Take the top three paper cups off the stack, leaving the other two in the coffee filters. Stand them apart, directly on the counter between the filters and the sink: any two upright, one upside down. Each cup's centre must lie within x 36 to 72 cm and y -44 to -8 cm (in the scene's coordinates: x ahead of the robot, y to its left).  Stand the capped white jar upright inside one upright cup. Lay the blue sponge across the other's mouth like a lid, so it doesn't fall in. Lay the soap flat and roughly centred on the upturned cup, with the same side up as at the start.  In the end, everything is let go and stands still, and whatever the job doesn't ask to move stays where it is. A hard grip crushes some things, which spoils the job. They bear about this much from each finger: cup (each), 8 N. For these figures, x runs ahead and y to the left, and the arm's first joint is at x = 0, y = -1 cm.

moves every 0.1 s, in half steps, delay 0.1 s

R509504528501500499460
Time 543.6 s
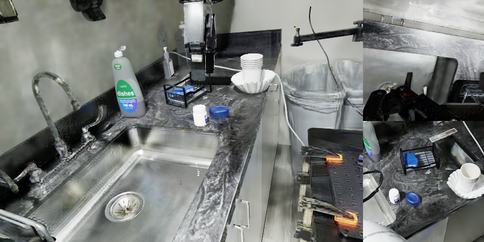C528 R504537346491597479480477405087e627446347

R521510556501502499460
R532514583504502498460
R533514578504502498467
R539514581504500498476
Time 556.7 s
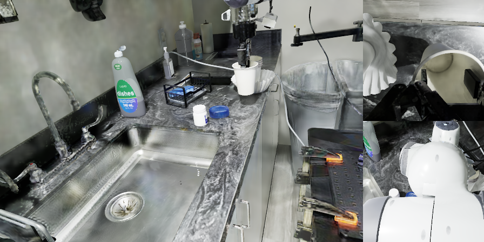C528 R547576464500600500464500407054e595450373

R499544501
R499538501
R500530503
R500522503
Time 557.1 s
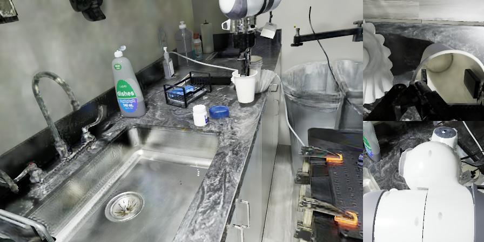C528 R547584464501600500463500407054e591452376

R500518503
R500516503
R500516503
R500516503
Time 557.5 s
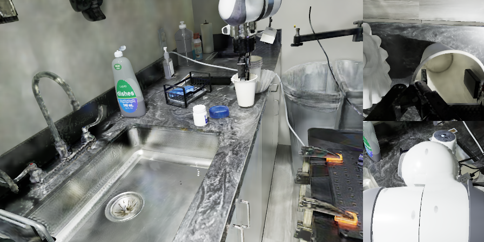C528 R547587464501600500463500407054e589453377

R502510504
R502504504
R502500504
R502496504
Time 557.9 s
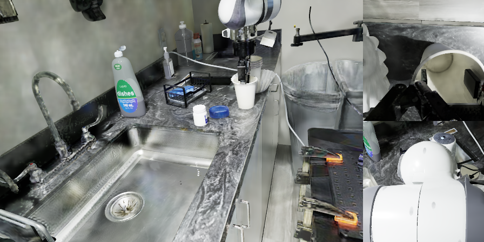C528 R547589464501600500463500407054e587454378

R500496503
R500496503
R499496501
hold
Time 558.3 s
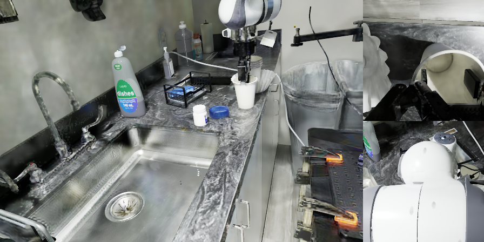C528 R547589465501600500463500407054e587454378

hold
hold
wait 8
R501500499497500500488
R501500499497500500488
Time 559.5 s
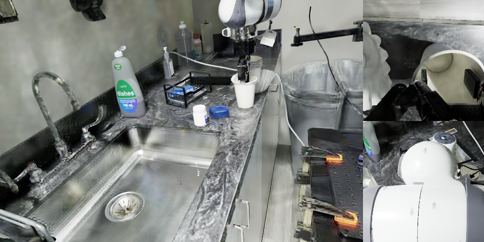C528 R546589465500600500463500407053e588454378

R501500499499500499490
hold
hold
R500500500500500500500
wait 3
R500456500
R500414500
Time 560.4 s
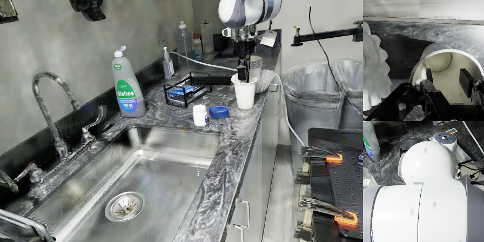C528 R546589465500600500463500407042e588454377

R474410487
R454424473
R449454466
R437490459501502496525
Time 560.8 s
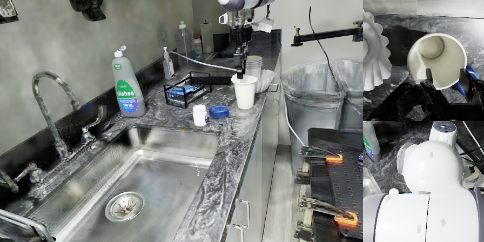C528 R542577463498600499464499407042e593451374

R431514460503502494525
R428524460501502493523
R424530461503502494513
R420534466503504494505
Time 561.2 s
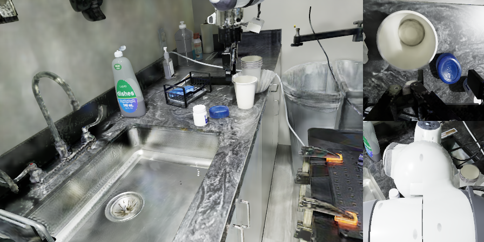C528 R531576455498600498465498406065e592451372

R420534471504504496500
R416536473504504496500
R412536474506504497500
R413536476506504497500
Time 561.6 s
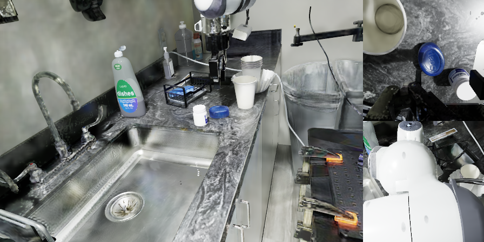C528 R520579448499600498465498406067e587452371

R433530486504506498500
R442528489504506498500
R450526494503506500500
R452524493503506500500
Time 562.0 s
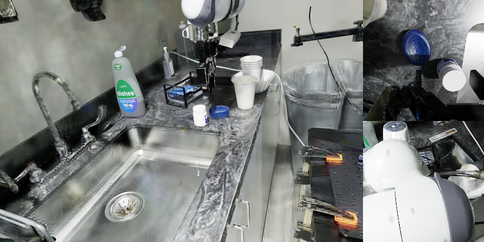C528 R511582444501600498466499406067e582454372

R455524493504504501500
R459524494
R463522495503504500500
R467520497503506500500
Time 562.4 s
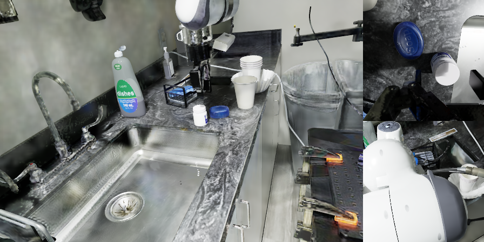C528 R507583442500600498466499406067e579455372

R469520498503506500500
R470520497503506500500
R470520497
R476518499
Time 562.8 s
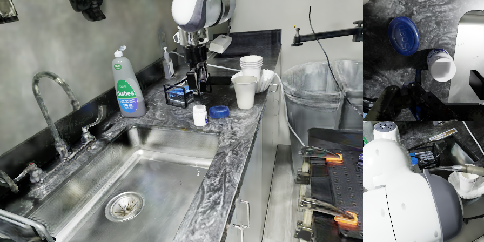C528 R504583441500600498465499406067e578456372

R480518501
R484516502
R486516503
R486516503
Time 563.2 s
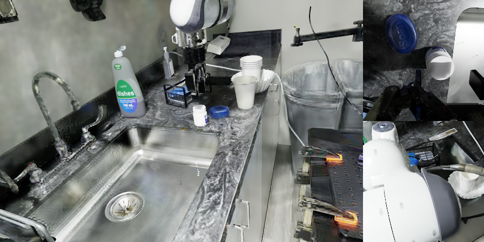C528 R503584440500600499465499406067e577456372

R486516503
R489514503
R492510503
R497506506
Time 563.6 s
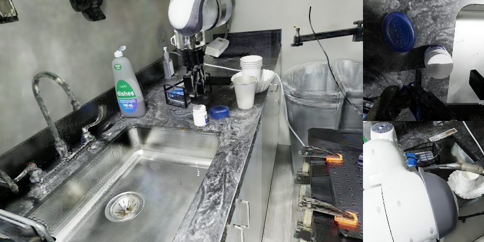C528 R501585440500600499464499407067e576457372

R500500506
R503498503
R503496500
hold
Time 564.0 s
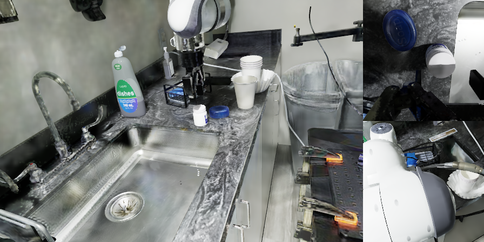C528 R501586441500600500463500407067e575457372

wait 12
R504500498
R504502498
hold
R504514498
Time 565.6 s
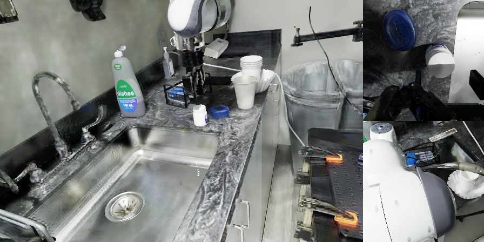C528 R501586441500600500463500407067e575457372

R504526498
R506534500
R501532501
R497532506
